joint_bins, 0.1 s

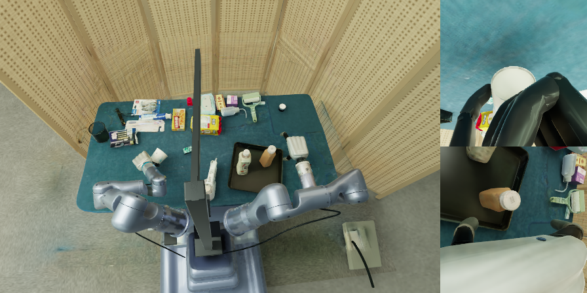R joints 9 -59 5 -105 -84 82 -14, 352 -369 227, 44 29 -85, 87 10 48, 103, tips 1 67 147, -5 159 144, -16 79 90, -33 76 77, -52 81 73. L joints -29 -103 -34 -111 16 99 54, 364 290 75, 41 -33 -85, 62 78 0, 56, tips 3 76 143, 15 123 161, 23 70 97, 37 78 83, 50 83 70. Camera -199 -29 1271, 48 -3 -88, -4 -100 1

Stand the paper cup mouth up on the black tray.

128 128 128 128 128 128 128 255 128 128 128 128 128 128 128 128 128 128 128 128 128 128 128 127 128 129 126 129 128 128 131 128 128 128 128 128 128 128 128 128 128 128 128 128 128 128
